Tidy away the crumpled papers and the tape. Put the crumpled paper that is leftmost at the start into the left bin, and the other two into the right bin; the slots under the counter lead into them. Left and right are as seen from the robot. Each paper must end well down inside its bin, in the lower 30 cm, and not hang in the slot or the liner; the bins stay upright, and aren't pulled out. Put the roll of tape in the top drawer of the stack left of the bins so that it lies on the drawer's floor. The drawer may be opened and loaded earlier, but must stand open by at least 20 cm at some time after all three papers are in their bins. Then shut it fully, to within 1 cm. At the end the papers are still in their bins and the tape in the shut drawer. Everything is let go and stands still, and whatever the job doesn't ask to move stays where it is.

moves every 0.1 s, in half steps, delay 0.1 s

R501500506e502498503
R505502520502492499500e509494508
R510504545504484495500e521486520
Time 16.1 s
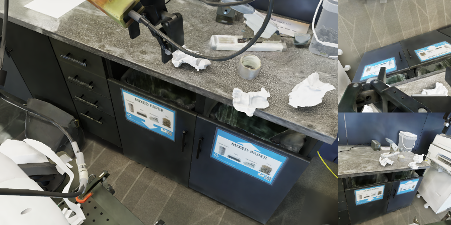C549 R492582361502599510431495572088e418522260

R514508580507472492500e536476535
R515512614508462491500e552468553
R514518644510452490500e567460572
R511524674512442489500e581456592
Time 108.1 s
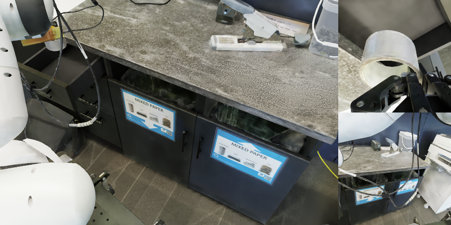C549 R379663485481588544407499462010e424557359

hold
hold
hold
hold
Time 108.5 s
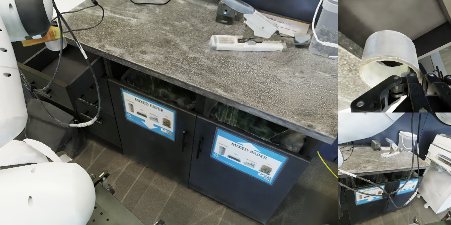C549 R378663485482587545408500462010e424557359

hold
R503530501
R502560503
R500566504
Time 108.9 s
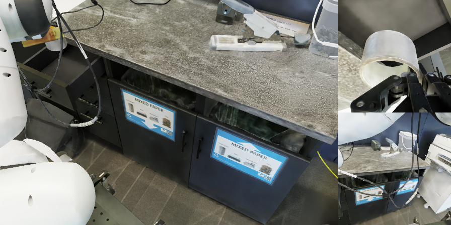C549 R379666484482588545408501461010e424559360

R499582510
R496586516
R495572519
R494576522
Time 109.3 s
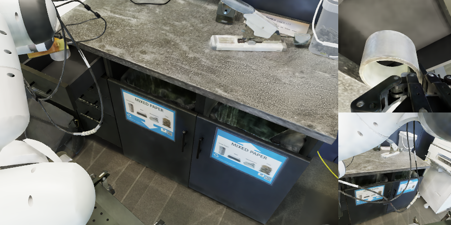C549 R379678484482588544408501462010e423566362

R495580524
R495570524
R495576524
R494582526
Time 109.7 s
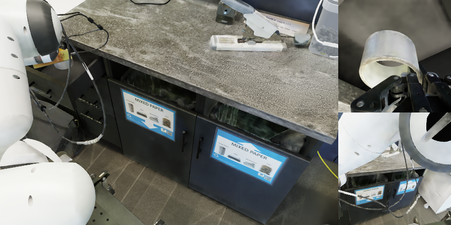C549 R379690484482588544408501462010e422575365

R494570526
R495570524
R495568524
R496566521
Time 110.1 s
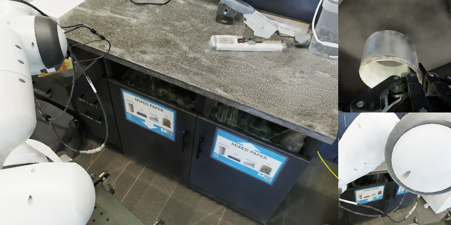C549 R379701485482588544408500462010e421585367

R498566520
R497546518
R497526518
R497510515503500501530
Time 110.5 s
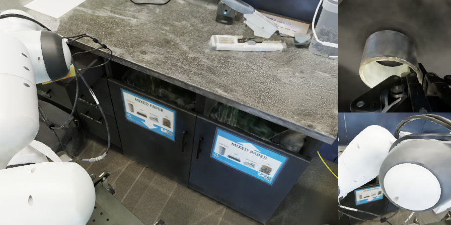C549 R379709486482588544408500462010e421592367

R497498515501500502530
R500498512501500502530
R502500511500500500521
R503504505498500501511
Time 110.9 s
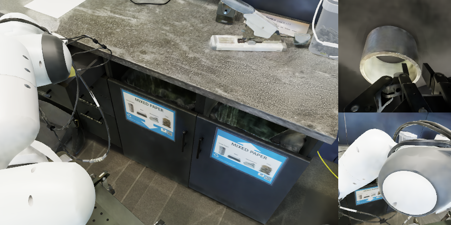C549 R378708488482587545408501462037e421594367

R503506501
R503506498
R502504499
hold
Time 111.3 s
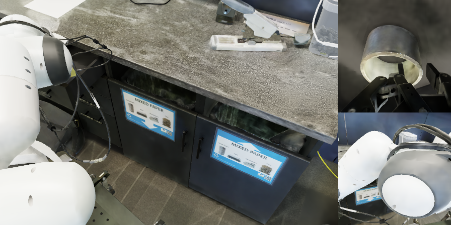C549 R379709488482587545408501462040e421595367

hold
hold
R498498497
hold
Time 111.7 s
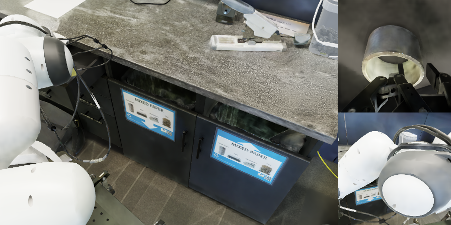C549 R379709488482588545408501462040e421595368

R500470493
R503440489
R508408477
R513388462
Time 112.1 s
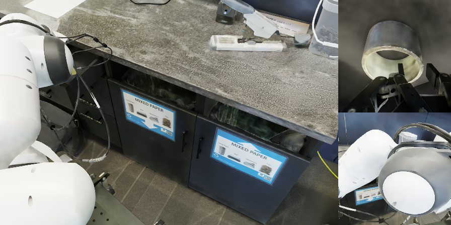C549 R378705489481587546408500462040e422591367

R520380431
R527378403
R534382379
R532414391
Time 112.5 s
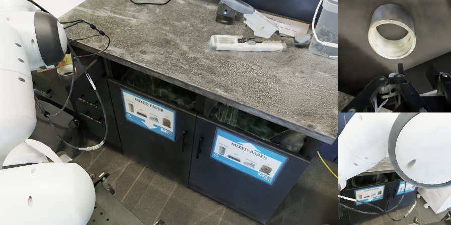C549 R379689485481587546408501461040e423575365

R535414385
R530440409
R525458428
R520474447
